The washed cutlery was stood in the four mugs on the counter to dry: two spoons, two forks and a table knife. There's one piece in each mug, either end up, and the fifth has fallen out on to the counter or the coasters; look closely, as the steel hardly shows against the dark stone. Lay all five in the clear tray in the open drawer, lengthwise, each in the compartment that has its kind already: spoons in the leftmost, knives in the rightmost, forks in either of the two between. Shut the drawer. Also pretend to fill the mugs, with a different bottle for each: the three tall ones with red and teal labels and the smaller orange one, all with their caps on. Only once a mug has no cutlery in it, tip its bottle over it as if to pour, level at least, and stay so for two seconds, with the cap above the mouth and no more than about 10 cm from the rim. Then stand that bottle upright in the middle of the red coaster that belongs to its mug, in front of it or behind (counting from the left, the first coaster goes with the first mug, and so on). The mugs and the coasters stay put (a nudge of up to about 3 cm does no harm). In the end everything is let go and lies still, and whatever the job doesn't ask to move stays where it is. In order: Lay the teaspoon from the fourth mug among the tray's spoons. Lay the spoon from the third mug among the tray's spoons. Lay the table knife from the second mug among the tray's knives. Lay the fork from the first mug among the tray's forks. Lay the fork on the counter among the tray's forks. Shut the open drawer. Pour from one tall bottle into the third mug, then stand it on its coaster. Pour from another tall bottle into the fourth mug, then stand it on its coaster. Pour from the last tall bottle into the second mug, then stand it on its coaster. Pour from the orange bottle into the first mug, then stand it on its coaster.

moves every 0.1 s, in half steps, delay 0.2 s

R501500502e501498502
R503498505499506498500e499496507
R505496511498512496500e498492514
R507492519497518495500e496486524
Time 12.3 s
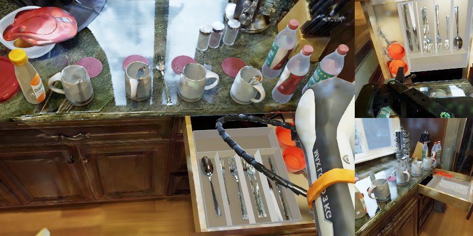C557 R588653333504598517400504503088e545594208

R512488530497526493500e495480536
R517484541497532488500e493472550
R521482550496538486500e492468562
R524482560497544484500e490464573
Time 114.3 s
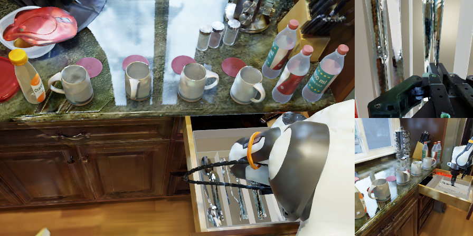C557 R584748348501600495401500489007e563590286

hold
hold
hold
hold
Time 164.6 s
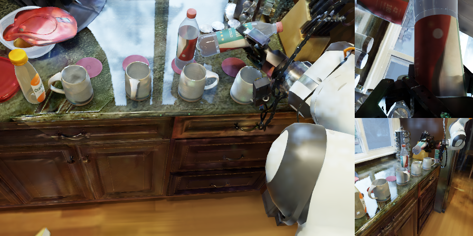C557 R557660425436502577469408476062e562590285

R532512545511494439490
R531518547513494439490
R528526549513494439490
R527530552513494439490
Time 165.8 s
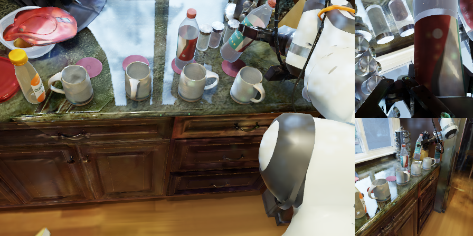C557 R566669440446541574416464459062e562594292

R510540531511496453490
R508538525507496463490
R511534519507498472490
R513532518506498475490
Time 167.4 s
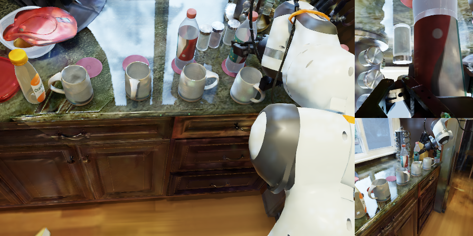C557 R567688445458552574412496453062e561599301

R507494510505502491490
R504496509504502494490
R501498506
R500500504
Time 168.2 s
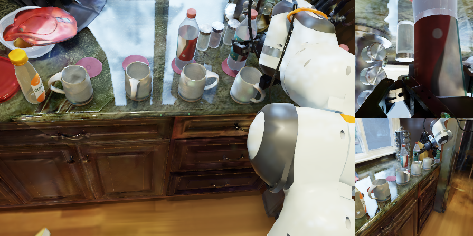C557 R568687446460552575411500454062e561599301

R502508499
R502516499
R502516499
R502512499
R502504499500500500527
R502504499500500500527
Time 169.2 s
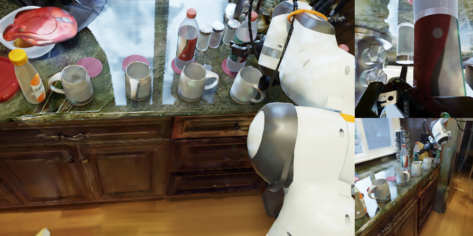C557 R568688447461552576411500454084e561600302

hold
hold
hold
hold
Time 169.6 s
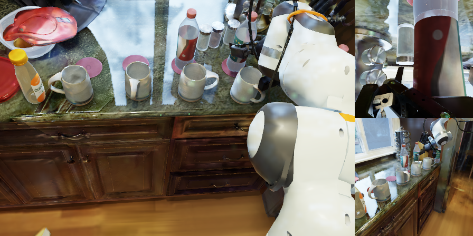C557 R568689447461552576411500454088e561600302

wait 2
R510484475
R522468452
R534450426
R537434405
R537442392498498501500
R539456386498498501500
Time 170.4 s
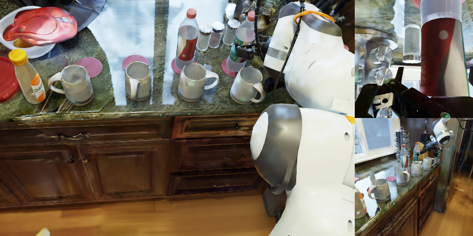C557 R573686443463552577410501456088e561598299

R538472385496498502500
R524484405
R526490410496500502500
R531494412496504502500
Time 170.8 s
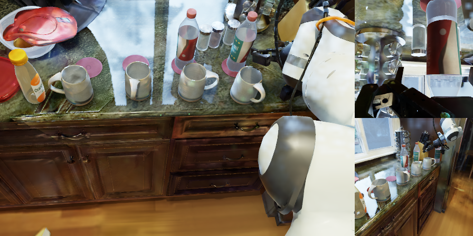C557 R582680432465552578409501459088e561592289

R540496410497506504500
R532492423
R537490425502506504500
R542488425502510504500
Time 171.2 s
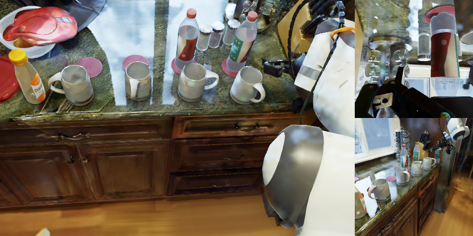C557 R590680422469553579407501463088e560589283

R549490421502512504500
R537488434502508504500
R542488438502510504500
R547488440502512504500
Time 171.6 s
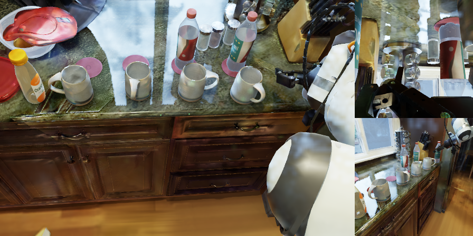C557 R599681413475553581405501470088e560587278

R557490438502514504500
R546490447502510504500
R553490453502510504500
R559488461502510504500
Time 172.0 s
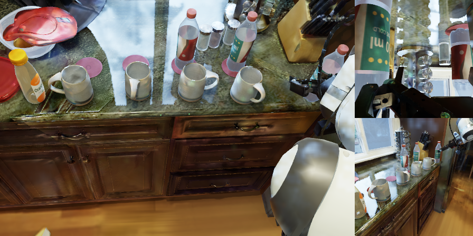C557 R608681407480553582403501476088e560586275

R565488465502512504500
R554488470502510504500
R546488489502506504500
R537490507
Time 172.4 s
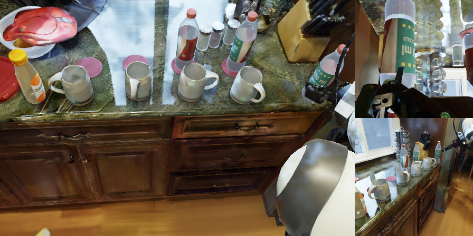C557 R620681400487554583401501484088e561586274

R532492520502502504500
R529496524
R526502523
R525502519
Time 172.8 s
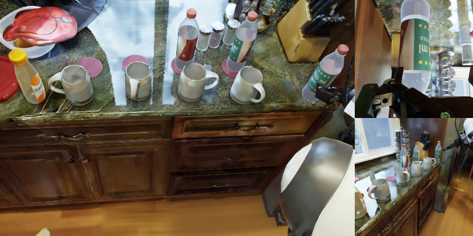C557 R626679400491553584401502488088e562586274

R521502517501500506500
R518500516501500506500
R518498516501500506500
R517496516499500507500
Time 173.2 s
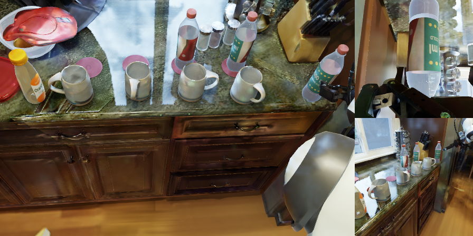C557 R630680402492553585401503489088e564587276

R510496513499500507500
R506498508499498507500
R503500505499498507500
R500500504499498507500
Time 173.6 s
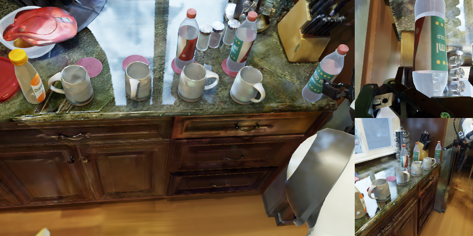C557 R632680403493552585401503490088e565588278

R499498503499498507500
R497498504499498507500
R497498504
hold
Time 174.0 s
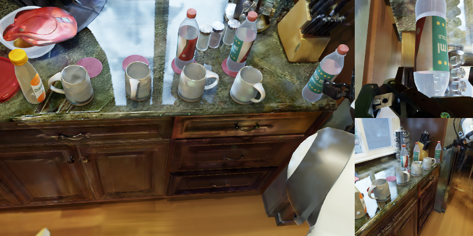C557 R633680404492552585401502490088e566588278

hold
hold
hold
hold
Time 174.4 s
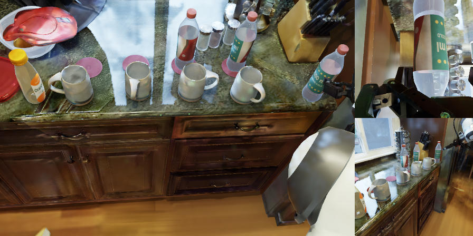C557 R632679404490553585401499489088e566588279

hold
R498514523
R494530549
R493534556
R492546572
R493550583
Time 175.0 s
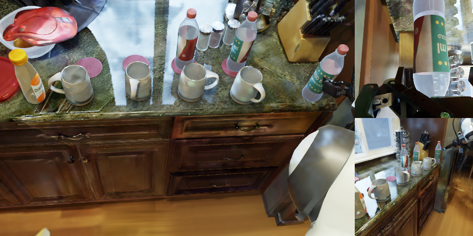C557 R632681406489553584401499488088e567589281

R497546579
R502540570502506495500
R507526548501506493500
R509512529501506493500
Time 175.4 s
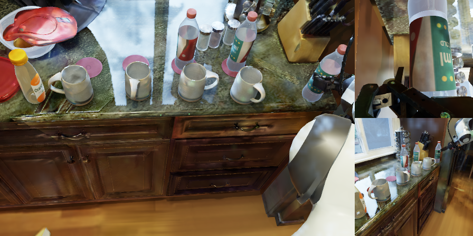C557 R630688416487553584401497486088e571594288

R510500511501506493500
R507494501501506493500
R506494499501506493460
R504496498501504493460
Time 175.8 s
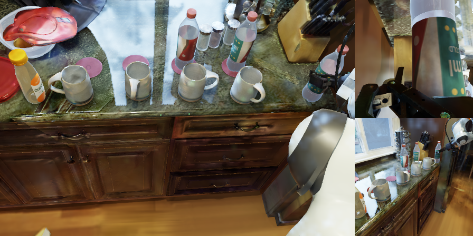C557 R630690420487553584401497487088e572596292

R504496498501504493460
R504496498502504495460
R502496499502504495460
R502496499502504495460
